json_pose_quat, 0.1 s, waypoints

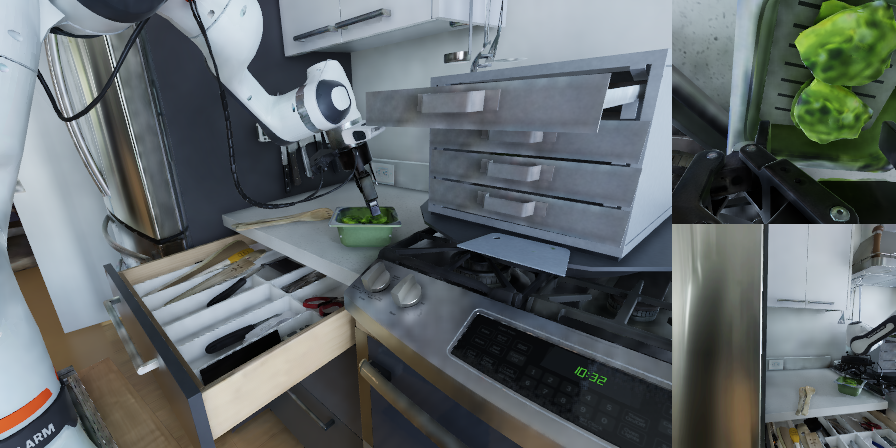R 695 12 82, 19 -20 -96, 67 74 -2, 80. Camera 60 -500 339, 66 67 -33, 69 -72 -7
{"arm": {"position": [0.695, 0.012, 0.082], "rotation": [0.129, 0.354, 0.924, -0.061], "gripper": 0.080}}

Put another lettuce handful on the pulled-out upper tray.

{"arm": {"position": [0.707, 0.015, 0.064], "rotation": [0.138, 0.353, 0.924, -0.055]}}
